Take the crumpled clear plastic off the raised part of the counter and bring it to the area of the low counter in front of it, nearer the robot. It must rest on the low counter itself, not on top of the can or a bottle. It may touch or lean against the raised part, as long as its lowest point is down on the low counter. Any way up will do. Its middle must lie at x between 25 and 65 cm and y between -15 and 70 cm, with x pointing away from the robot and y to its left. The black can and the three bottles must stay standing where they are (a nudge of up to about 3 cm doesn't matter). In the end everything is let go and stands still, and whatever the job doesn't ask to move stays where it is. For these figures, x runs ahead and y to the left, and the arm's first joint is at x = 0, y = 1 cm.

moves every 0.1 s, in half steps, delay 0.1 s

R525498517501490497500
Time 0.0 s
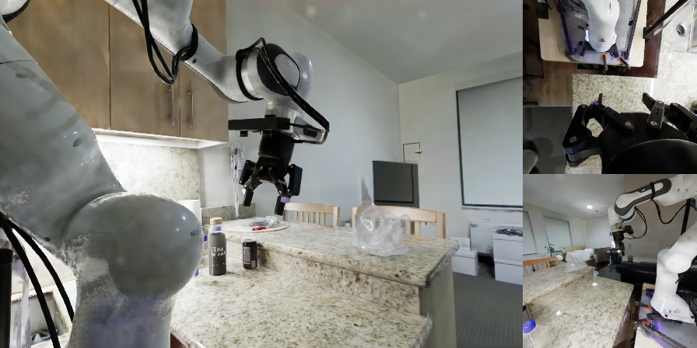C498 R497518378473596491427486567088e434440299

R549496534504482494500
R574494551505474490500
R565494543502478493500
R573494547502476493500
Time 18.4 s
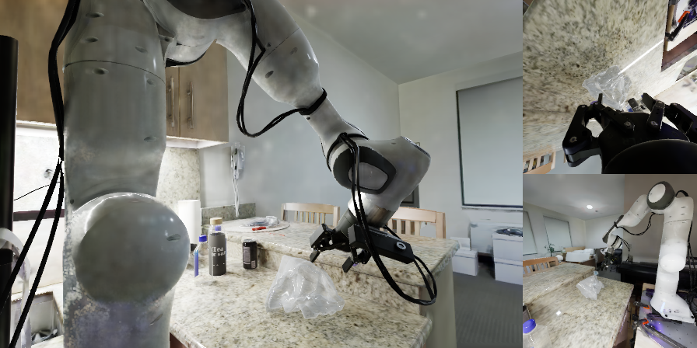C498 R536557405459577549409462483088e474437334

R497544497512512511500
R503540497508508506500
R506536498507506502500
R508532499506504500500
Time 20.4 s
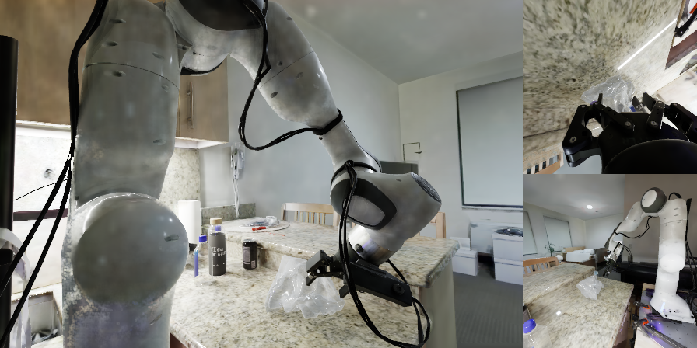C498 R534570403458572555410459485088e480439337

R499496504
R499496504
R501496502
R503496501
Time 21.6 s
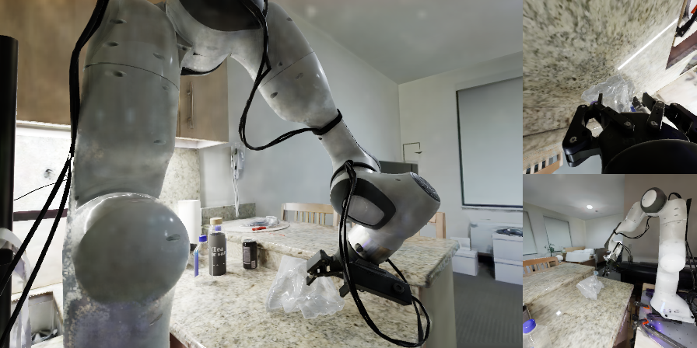C498 R534569404459572555410460485088e480439338

R469562540499500503500
R465574539
R470568529
R476560523
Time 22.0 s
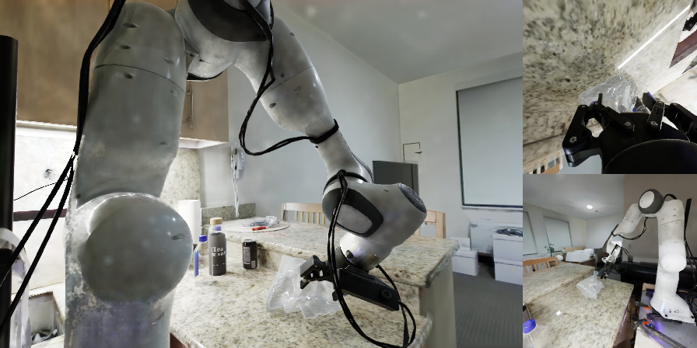C498 R530575410458572556410459486088e482440341

R483548518
R487538517
R489532516
R490528514
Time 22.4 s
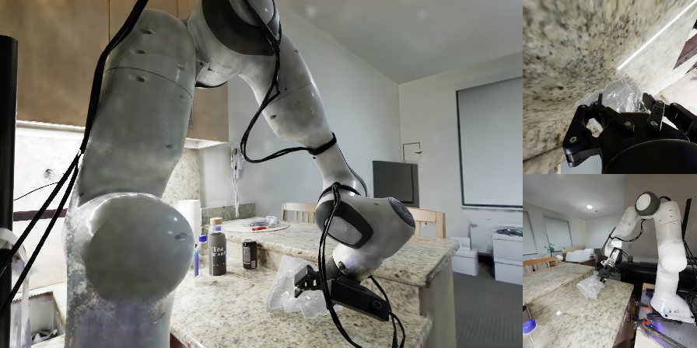C498 R527581413458572555410458486088e484443345

R492526513
R492526513
R494526513
R494526513
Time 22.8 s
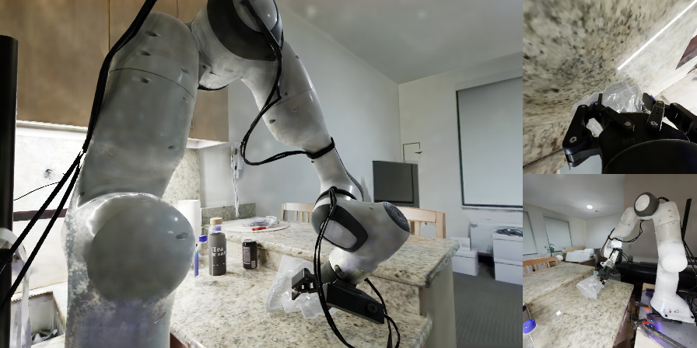C498 R526584414458572555410458486088e485443347

R495522510
R498518507
R499514504
R501512504
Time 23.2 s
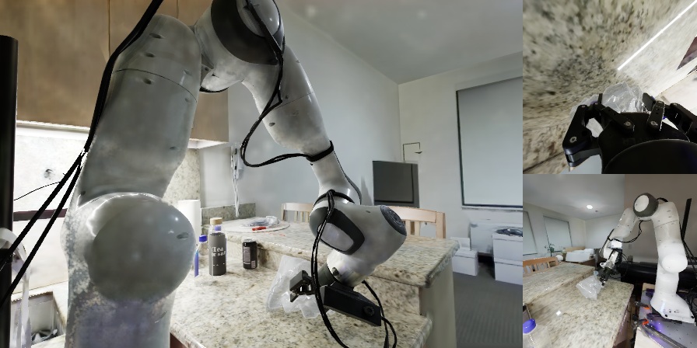C498 R525585415458572555410458486088e486444348

R501512504
R501510504
R503508501
R502504499
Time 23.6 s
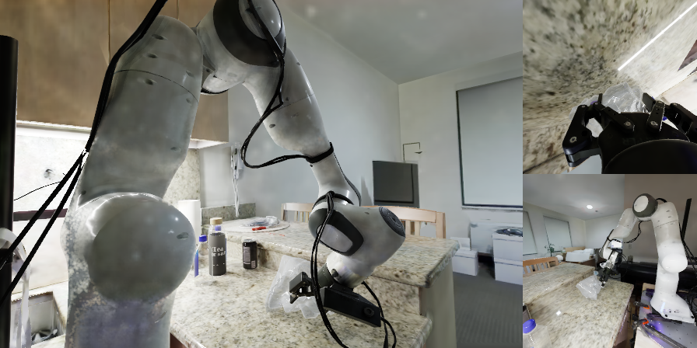C498 R525586416458572555410459486088e486444349

hold
hold
R501496497
hold
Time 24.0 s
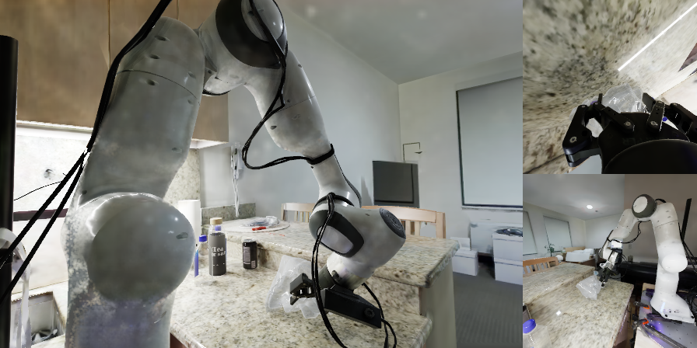C498 R525587416458572555410459485088e487445349

hold
hold
hold
hold
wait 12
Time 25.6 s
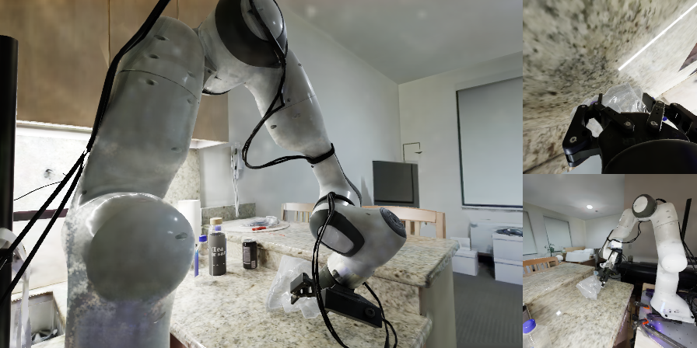C498 R526586416458572555410459485088e487445349

hold
R497500499498498501460
R497500499498498501460
R497500499498498501460
R497500499498498501460
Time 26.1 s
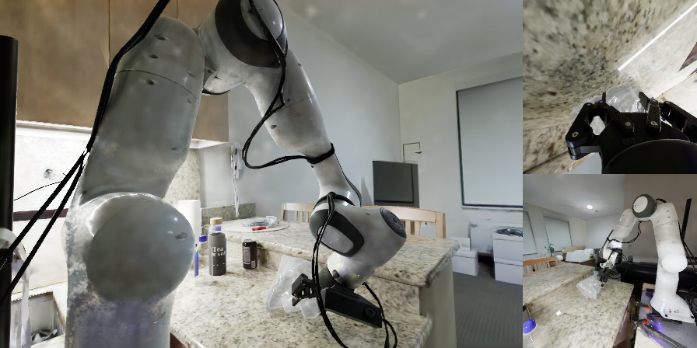C498 R525586416458572555410459485070e487445349

R497500499498498501460
R497500499498498501460
R497500499498500501460
R499502498498500501465
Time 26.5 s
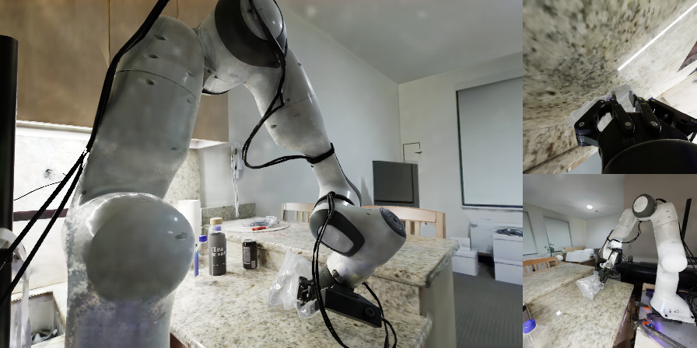C498 R525586416458572555410459485032e487444349

R501504497498500501473
R501506497498500501477
R501504497498502501477
R502504499498502501477
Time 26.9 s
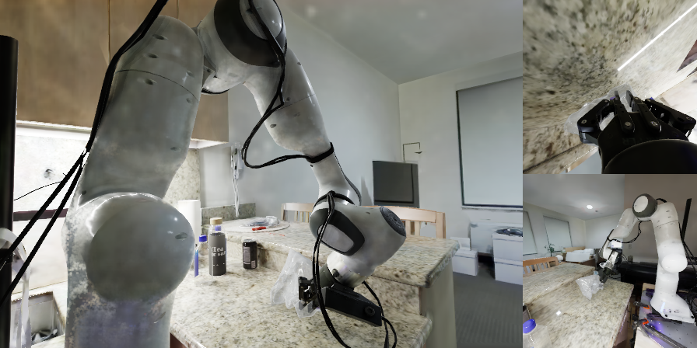C498 R525586416458572554410459485022e486444348

R502504499
R502504499
R502504499
R502504499
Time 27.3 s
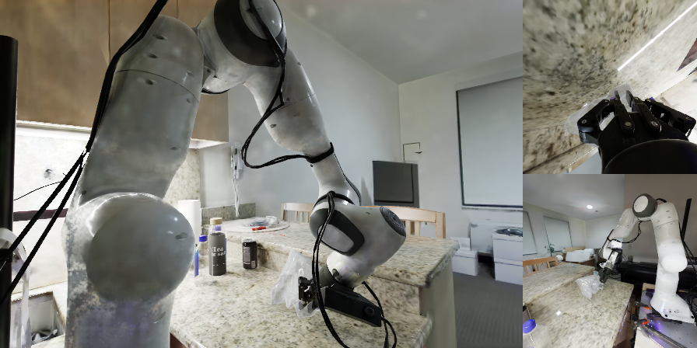C498 R525586416458573554410458485022e486444348

R502504499
R502504499
R502504499
R502504499
R502504499
R502504499
R502504499
R502504499
R503504501
R503504501
R503504501
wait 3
R498478501
R496452499
R485422499
R472396499
R442400498
R417414497504498501481
